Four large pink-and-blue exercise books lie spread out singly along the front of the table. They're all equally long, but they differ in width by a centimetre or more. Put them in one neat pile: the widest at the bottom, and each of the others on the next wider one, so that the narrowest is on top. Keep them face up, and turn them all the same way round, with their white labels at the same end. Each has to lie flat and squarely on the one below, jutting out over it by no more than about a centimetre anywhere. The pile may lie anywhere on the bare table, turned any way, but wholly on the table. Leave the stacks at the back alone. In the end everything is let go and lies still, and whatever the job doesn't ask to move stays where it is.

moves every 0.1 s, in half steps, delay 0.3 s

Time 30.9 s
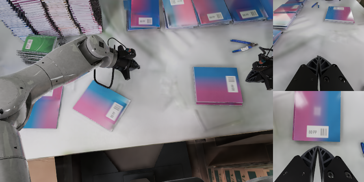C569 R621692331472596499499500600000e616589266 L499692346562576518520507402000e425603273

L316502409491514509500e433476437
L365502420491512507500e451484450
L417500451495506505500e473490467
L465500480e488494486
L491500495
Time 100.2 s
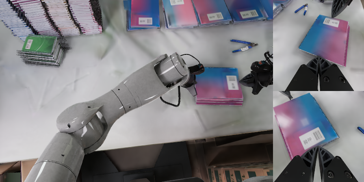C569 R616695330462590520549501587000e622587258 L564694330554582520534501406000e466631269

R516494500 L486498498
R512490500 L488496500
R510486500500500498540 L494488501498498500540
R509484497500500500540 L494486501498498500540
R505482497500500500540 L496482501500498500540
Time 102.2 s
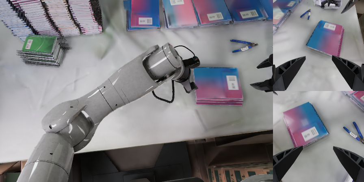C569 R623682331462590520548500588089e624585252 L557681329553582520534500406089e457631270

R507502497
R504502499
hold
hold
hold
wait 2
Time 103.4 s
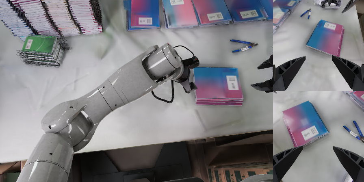C569 R624682330463591520548500588089e624585252 L556682329553582520535500406089e457631269

hold
hold
hold
hold
hold
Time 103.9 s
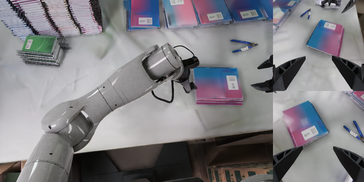C569 R624682330463591520548500588089e624585252 L556682329553582520535500406089e457631269

done
